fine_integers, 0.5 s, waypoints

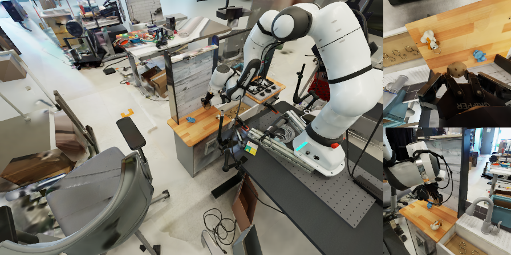R 600 184 106, 27 3 -96, 11 99 6, 45. Camera -109 727 884, 57 -33 -75, -50 -86 0
59971,18419,10611,1675,28596,611,4545

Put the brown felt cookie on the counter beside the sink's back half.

61113,12024,9243,2109,28519,900,468
